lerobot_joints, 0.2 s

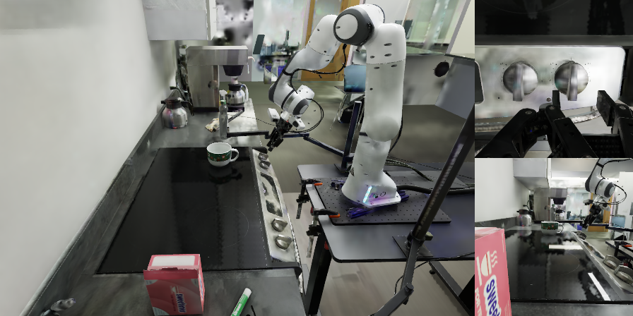R joints -27 11 -19 -146 85 157 54, 337 -336 56, 48 0 -88, 0 -100 0, 42. Camera 533 835 670, -2 -86 -50, -100 2 0
{"j1.pos": -27.0, "j2.pos": 11.0, "j3.pos": -19.1, "j4.pos": -146.2, "j5.pos": 85.2, "j6.pos": 157.0, "j7.pos": 53.7, "grip.pos": 50}

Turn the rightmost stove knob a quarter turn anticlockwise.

{"j1.pos": -26.8, "j2.pos": 16.8, "j3.pos": -17.7, "j4.pos": -142.4, "j5.pos": 90.3, "j6.pos": 156.6, "j7.pos": 50.1, "grip.pos": 50}
